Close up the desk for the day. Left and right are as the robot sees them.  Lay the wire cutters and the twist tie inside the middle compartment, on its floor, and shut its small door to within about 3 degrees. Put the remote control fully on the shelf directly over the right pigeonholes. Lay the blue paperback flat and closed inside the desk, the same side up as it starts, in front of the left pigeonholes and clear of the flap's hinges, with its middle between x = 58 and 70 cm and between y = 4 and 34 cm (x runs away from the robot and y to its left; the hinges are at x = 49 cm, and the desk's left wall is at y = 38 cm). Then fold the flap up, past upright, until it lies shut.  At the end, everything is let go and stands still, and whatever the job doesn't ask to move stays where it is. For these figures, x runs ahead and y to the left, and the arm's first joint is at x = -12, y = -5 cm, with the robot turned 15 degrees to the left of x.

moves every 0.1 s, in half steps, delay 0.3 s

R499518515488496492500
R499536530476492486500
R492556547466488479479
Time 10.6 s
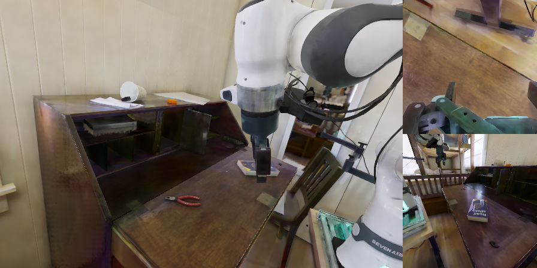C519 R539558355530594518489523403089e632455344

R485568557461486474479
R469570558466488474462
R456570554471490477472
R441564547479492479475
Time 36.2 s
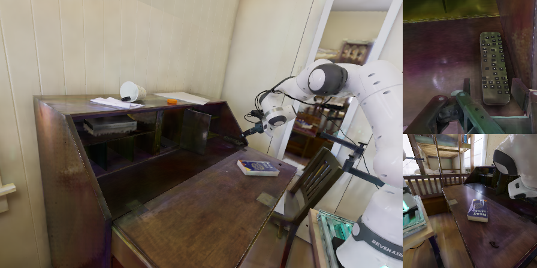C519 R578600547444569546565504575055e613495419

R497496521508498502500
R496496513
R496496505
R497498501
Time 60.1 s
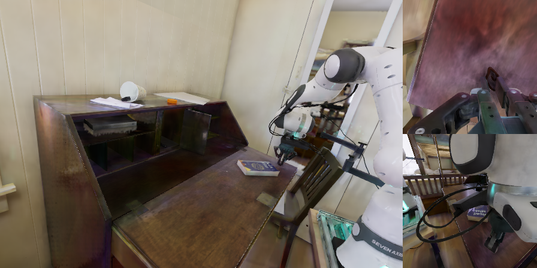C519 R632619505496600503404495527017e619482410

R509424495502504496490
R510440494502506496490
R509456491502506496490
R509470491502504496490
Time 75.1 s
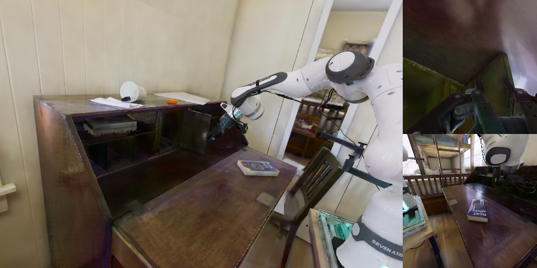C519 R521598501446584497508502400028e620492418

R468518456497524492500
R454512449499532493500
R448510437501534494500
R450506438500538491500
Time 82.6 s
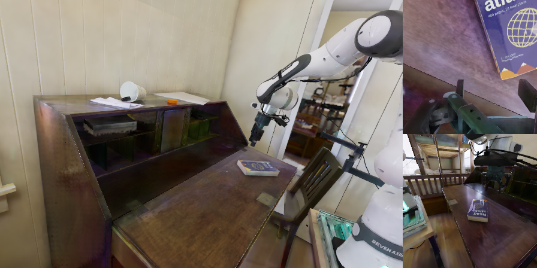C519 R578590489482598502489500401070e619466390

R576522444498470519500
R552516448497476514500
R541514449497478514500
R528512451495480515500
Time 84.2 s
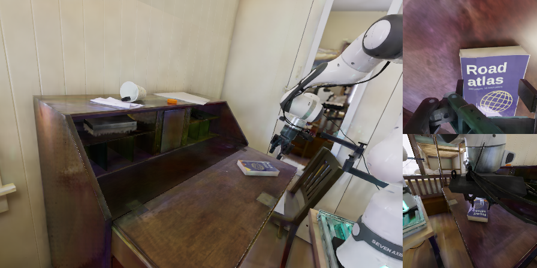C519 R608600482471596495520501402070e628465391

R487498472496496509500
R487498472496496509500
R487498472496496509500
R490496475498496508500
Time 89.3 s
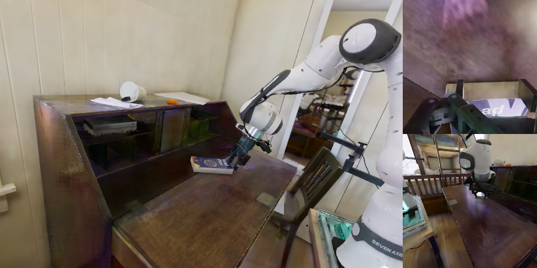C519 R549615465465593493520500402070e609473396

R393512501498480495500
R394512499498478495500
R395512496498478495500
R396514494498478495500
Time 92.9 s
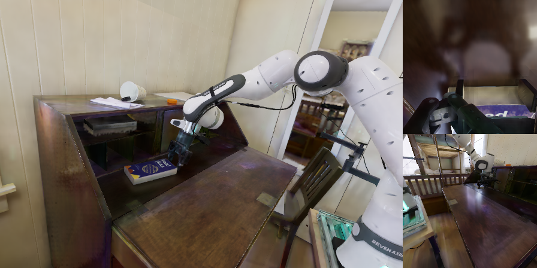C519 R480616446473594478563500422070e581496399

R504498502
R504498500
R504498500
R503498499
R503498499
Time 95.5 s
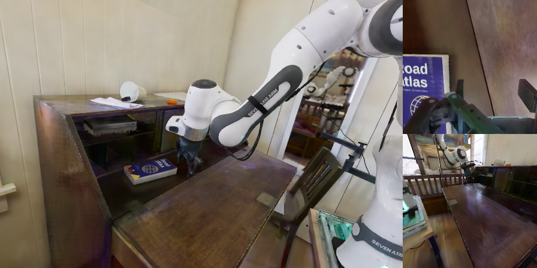C519 R495599413495595531560527425070e588469363

R548484406524504496493
R547486407523504498493
R549488408522504500493
R549490408522504500500
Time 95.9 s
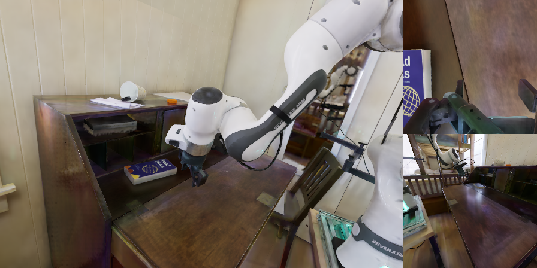C519 R499598401499590543559535427070e591466356

R549492408521502502500
R547492407521502502500
R547494407521502503500
R547494407520500505500
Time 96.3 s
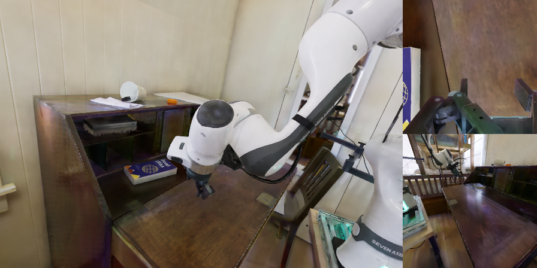C519 R504597387500584554558544431061e594464351

R547498407521500508500
R548500410521500508500
R548502410522498511500
R547506412522498513500
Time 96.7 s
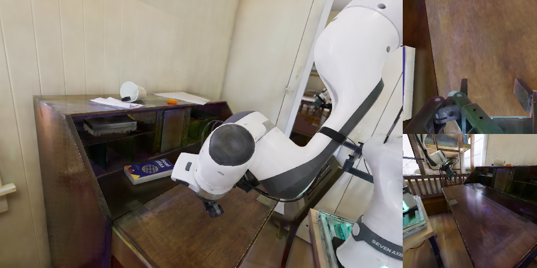C519 R510597372500577564556554436061e595464345

R547512414522496515500
R547518414523496516500
R546522415524494519500
R543526416525494521500
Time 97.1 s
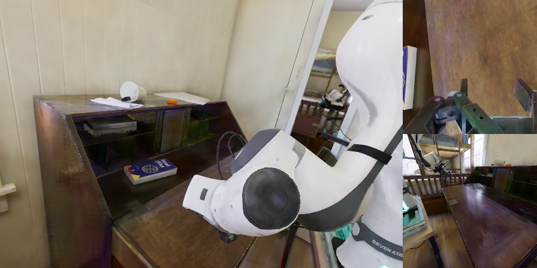C519 R516597358495569572552564443061e596464339

R545532417528492525500
R544536419531492528500
R543540421534490530500
R539544421537490534500
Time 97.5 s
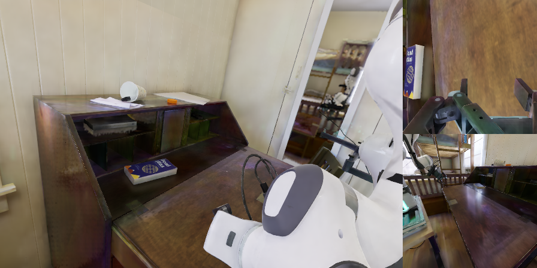C519 R522599345486558580545576452061e595466331

R532554425537488534500
R527560431537488534500
R517552451528492525500
R508558466521494517500
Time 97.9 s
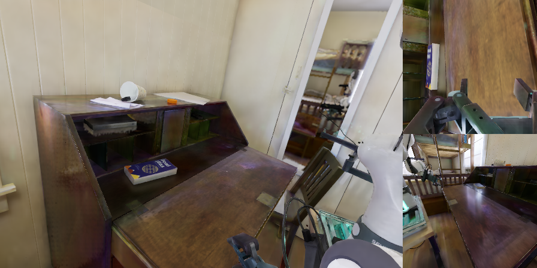C519 R529602335475543587534588466061e593471321

R500558478514498511500
R496554485510500507500
R499550488509500504500
R501538489508500502500
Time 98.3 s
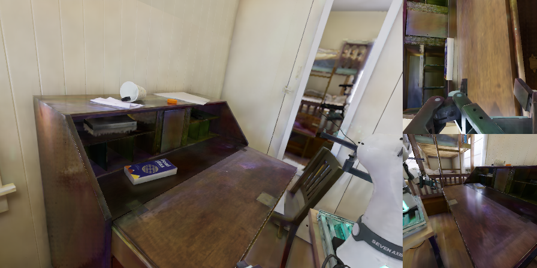C519 R533609327464524590520596482061e588484306

R502534492506500501500
R501530494
R502528496
R502528496
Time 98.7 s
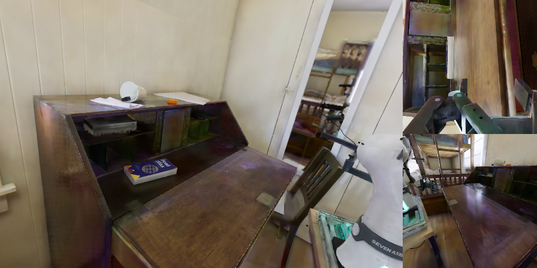C519 R532615326463520591516598486061e585491302

R504530497
R504530497
R504524497
R506520496
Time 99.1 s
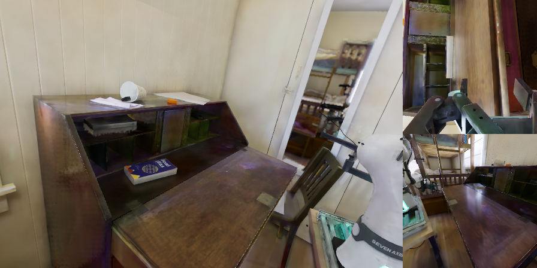C519 R531618326463518591515598487061e584494300

R506516496
R506514496
R506512496
R506512496
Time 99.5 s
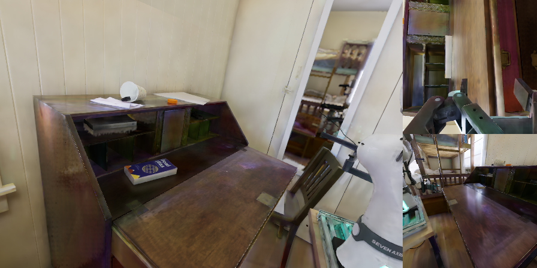C519 R531619326463518591515598487061e583496299

R506512496
R506508496
R506506496
R504502497
hold
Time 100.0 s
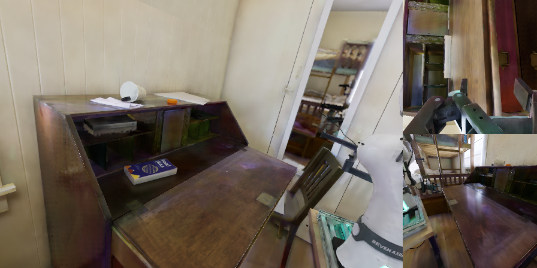C519 R531621326463518591515598487061e583497299

hold
hold
hold
hold
hold
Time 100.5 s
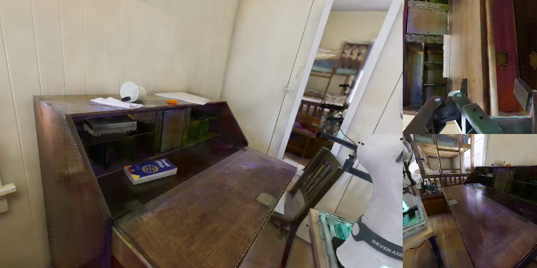C519 R531621326462518591516598488061e583497298

hold
hold
hold
R487504514
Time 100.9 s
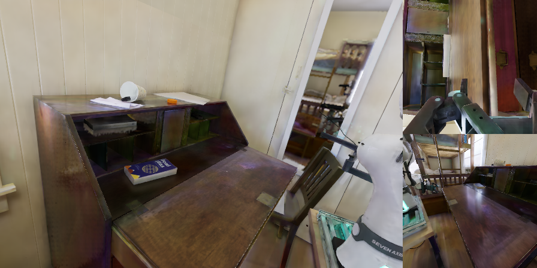C519 R531621326462518591516598488061e583497299

R469508527
R451512541
R436518549
R434516544
R440512537
R454492522498492499500
R465472512501492498500
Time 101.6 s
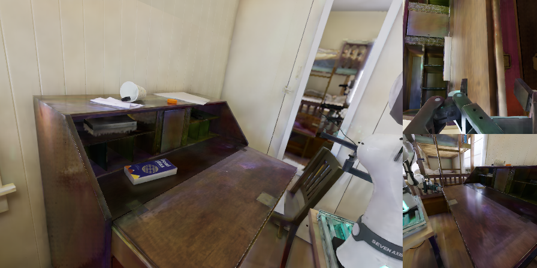C519 R528621330465517592516598488061e581497300

R473446505501490498500
R476422504503488499500
R474394507503488499500
R471364508504486497500
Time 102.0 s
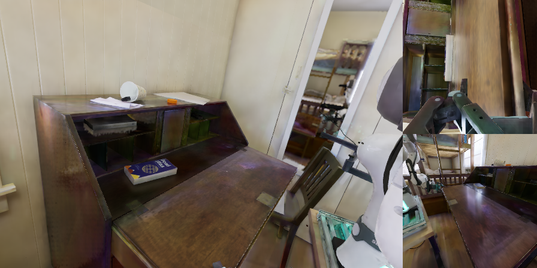C519 R522620335466517592516598488061e578498303

R467340513500484496500
R467352513501484498500
R460344518496482498500
R454340522493480496500
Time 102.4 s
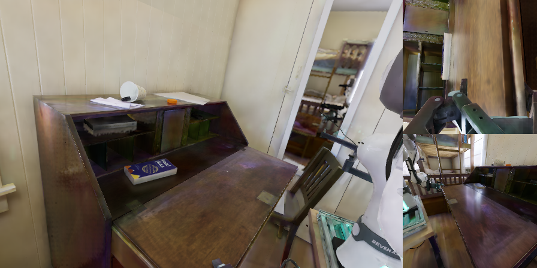C519 R521617335466521592521597486061e580493306

R456358523496482498500
R449350526495482497500
R452370526499484502500
R445364531496482500500
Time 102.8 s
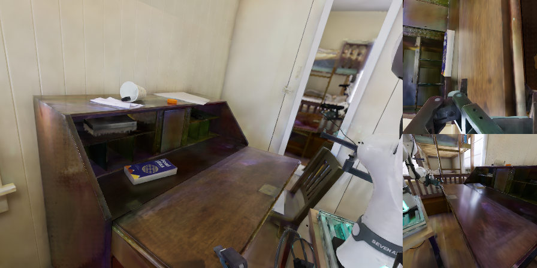C519 R521608335465527589527595482061e585482311

R439354535492480498500
R441368534495482502500
R436356540491482500500
R440374537496484503500
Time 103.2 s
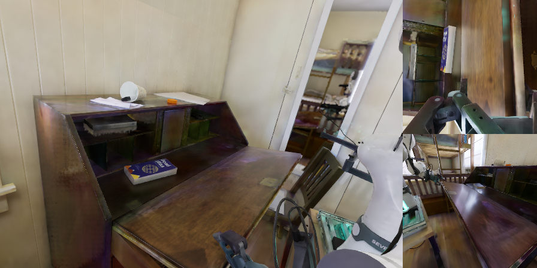C519 R519599336464535586533592477061e591473319

R435368542493484501500
R427360549489482499500
R432376545493486501500
R426368551489486499500
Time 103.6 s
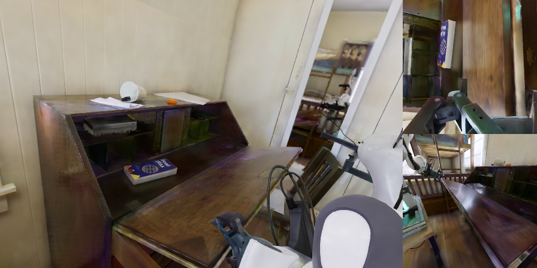C519 R517590337463545581540587471061e599465329

R418366558486486497493
R427386554489488499493
R420380559487488498495
R414380567482488496500
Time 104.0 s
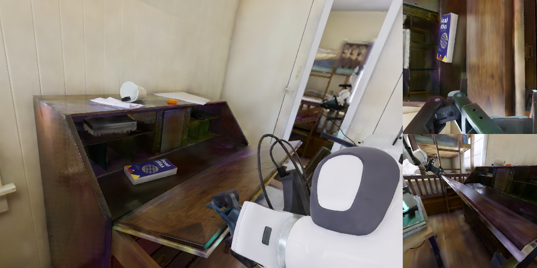C519 R513581339462553576547582467061e607460337

R408380571479488492500
R417396566486490497500
R412396571486490497500
R410402574483490494500
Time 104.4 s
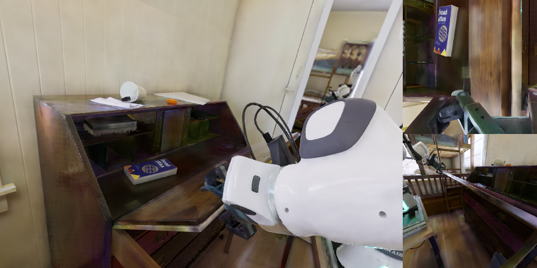C519 R508572342463563568554574461055e615457344

R404404578478490489493
R396402585478488491493
R410418576486490497493
R408428580486490497500
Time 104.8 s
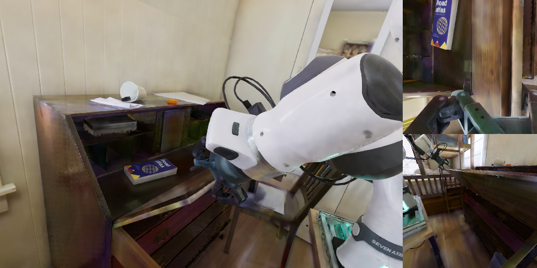C519 R502564346464572560559567455055e620455349

R410436581483490494500
R401440585478490494500
R392438594478490496500
R385442600479490498500
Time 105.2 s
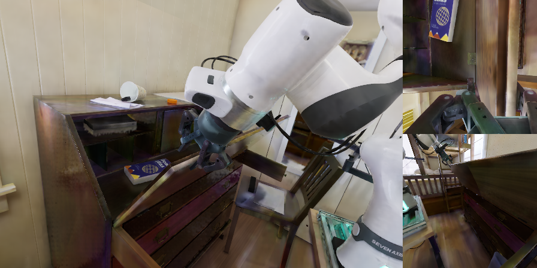C519 R493554352468582547567555449046e621455352

R382448600480490499500
R381458602483492503495
R383466603485492504495
R383476603486492506495
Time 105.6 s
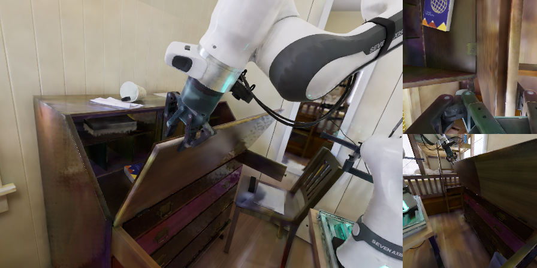C519 R485548358471590533572543445046e618456352

R381486602486494506500
R381498602488494507500
R383508599490494506500
R387520594492494507500
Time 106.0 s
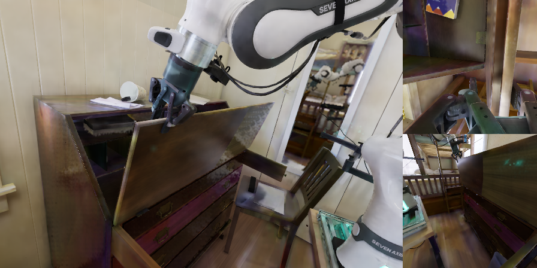C519 R472542367471594516575533443040e609458352

R392530590492494507500
R396540581490496506509
R401546572490496506509
R405550563488494507512
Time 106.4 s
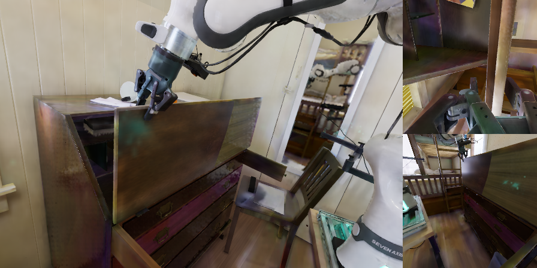C519 R459541379466594505576531442040e597462353

R409552554488494507505
R420554546488494507509
R427554540488494505505
R437558534488494505510
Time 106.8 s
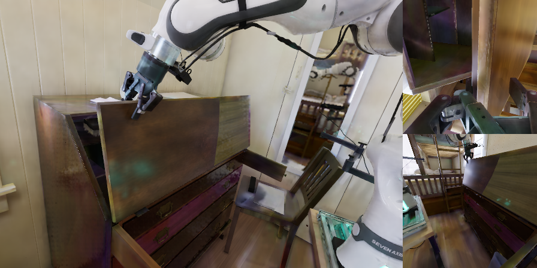C519 R448544389462592499575531442050e587469355

R442558532488494505506
R446552529492494503506
R448542528493496501500
R452534526
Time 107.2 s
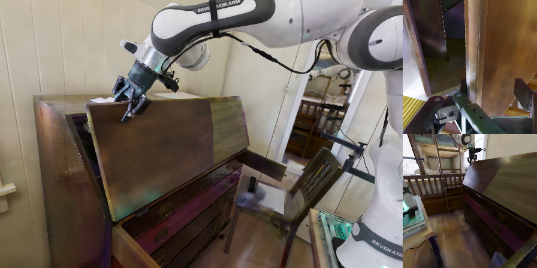C519 R437550396457590493575531442061e577477360

R456524523495498496500
R459512520497498496500
R461508516496498494500
R470494507496498494500
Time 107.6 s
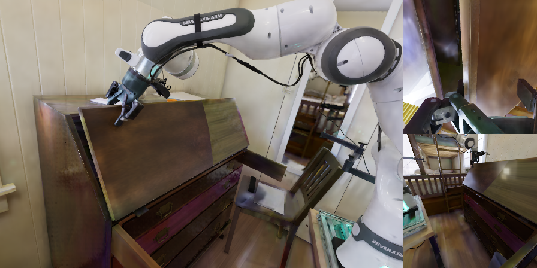C519 R429556402453588490575533442067e570486365

R478482500495498493500
R490460493496500494500
R499450493
R517446484500506496500
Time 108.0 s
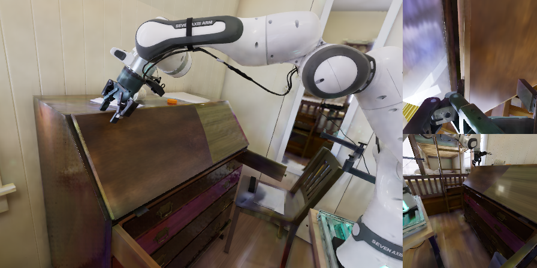C519 R424555406454588488576532443067e565493369

R534448476500506496500
R544456473501506494500
R552468470500506491500
R547490476501506489500
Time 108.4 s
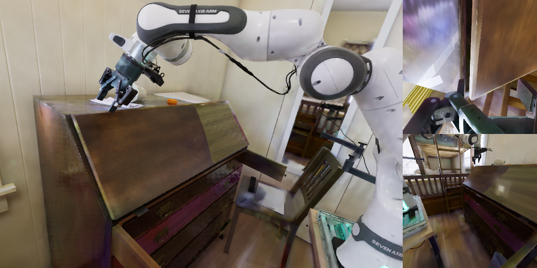C519 R423546405453587486577532444067e565494370

R540510486501506489500
R532522493502506487500
R525528499503506488500
R522528500503506490500
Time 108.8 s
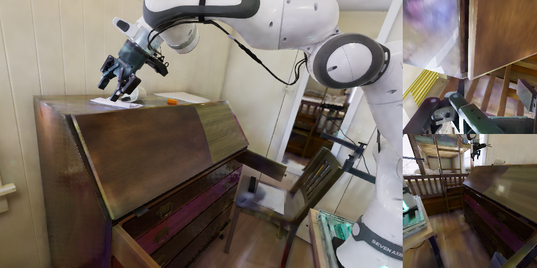C519 R426536401452586485576533444067e569488367

R521524499503508490500
R516518499502506492500
R510508498502504496500
R506500501
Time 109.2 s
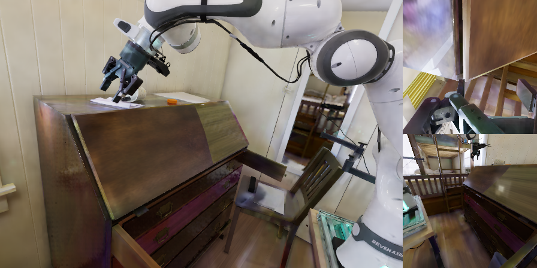C519 R428538401454588486577531444067e570486367

R503498504
R499498506
R497500505
R494502504
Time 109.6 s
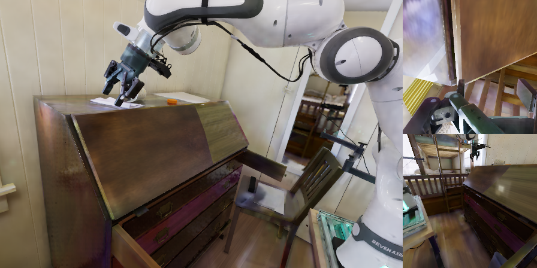C519 R429540400456589487577529443067e571485366

R493502501
R493500501
R493500501
R495500502
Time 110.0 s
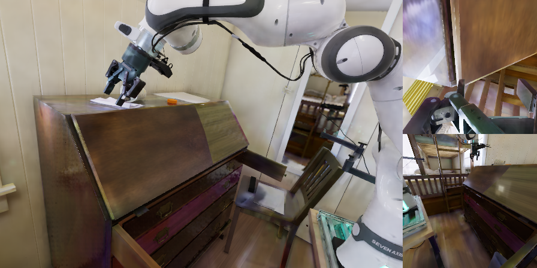C519 R430539400456589487576529442067e571484366

R496502503
R496502503
R497502501
hold
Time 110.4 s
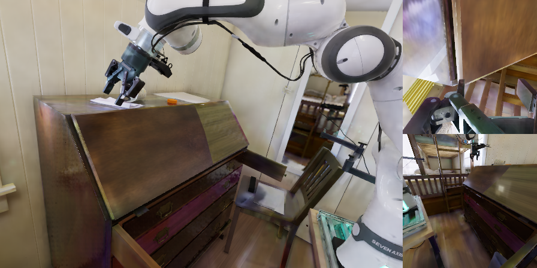C519 R430539400456589487576530442067e571484366

hold
hold
hold
hold
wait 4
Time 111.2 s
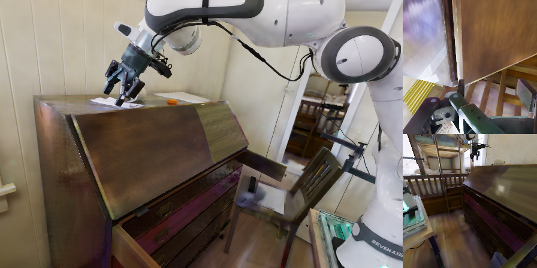C519 R430540400456589488576530442067e571485366

done
